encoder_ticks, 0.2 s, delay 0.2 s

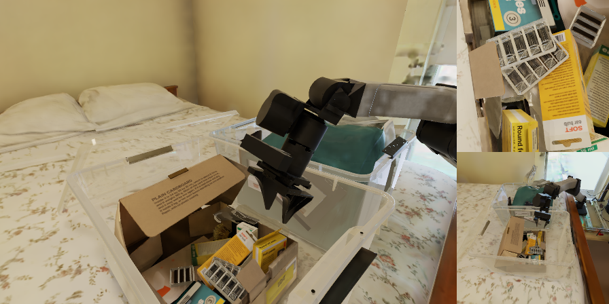R joints 49 142 147 -68 -12 -33, 346 422 123, 13 48 -87, 99 -11 9, 46. Camera 106 770 445, 68 -61 -41, -67 -74 -1
2609,3663,3724,1271,1907,1675,46

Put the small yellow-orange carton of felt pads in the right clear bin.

2606,3763,3782,1272,1900,1705,46
